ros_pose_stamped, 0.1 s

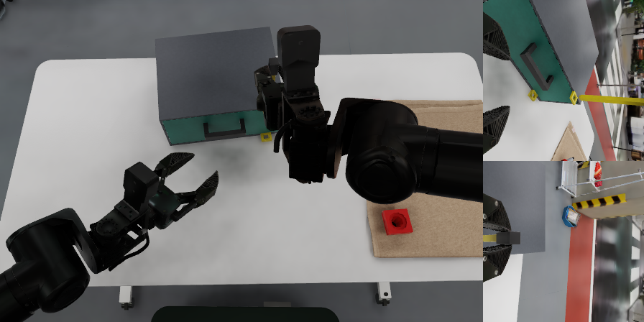R 588 -57 286, 84 11 -53, 12 -99 0, 16. L 475 80 119, 71 -56 -42, -62 -79 0, 59. Camera 174 -3 850, 39 1 -92, 0 -100 -1
right_pose: {position: {x: 0.5885, y: -0.0568, z: 0.2864}, orientation: {x: -0.872, y: -0.053, z: -0.486, w: 0.031}}
right_gripper: {position: 0.0159}
left_pose: {position: {x: 0.4754, y: 0.0804, z: 0.1195}, orientation: {x: 0.797, y: -0.275, z: 0.508, w: 0.175}}
left_gripper: {position: 0.0593}

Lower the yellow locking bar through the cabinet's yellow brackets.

right_pose: {position: {x: 0.5895, y: -0.0575, z: 0.2800}, orientation: {x: -0.872, y: -0.054, z: -0.486, w: 0.030}}
right_gripper: {position: 0.0000}
left_pose: {position: {x: 0.4756, y: 0.0803, z: 0.1197}, orientation: {x: 0.797, y: -0.276, z: 0.508, w: 0.176}}
left_gripper: {position: 0.0596}
